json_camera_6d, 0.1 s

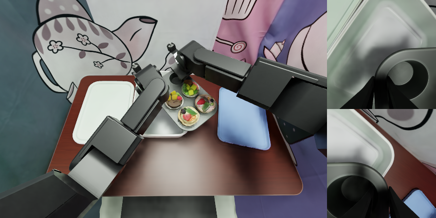R 89 -153 634, 3 14 99, 79 -61 6, 24. L -40 -62 600, 4 18 98, 80 -60 8, 19. Base. Camera 628, -1 -50 -86
{"right": {"position": [0.089, -0.153, 0.634], "rotation": [-0.609, -0.782, 0.133, 0.792, -0.607, 0.062], "gripper": 0.024}, "left": {"position": [-0.040, -0.062, 0.600], "rotation": [-0.603, -0.780, 0.167, 0.796, -0.600, 0.078], "gripper": 0.019}, "base": [0.000, 0.000, 0.000]}

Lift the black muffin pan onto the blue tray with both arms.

{"right": {"position": [0.093, -0.151, 0.637], "rotation": [-0.617, -0.773, 0.145, 0.785, -0.617, 0.050], "gripper": 0.000}, "left": {"position": [-0.038, -0.064, 0.598], "rotation": [-0.602, -0.781, 0.166, 0.797, -0.599, 0.072], "gripper": 0.000}, "base": [0.000, 0.000, 0.000]}
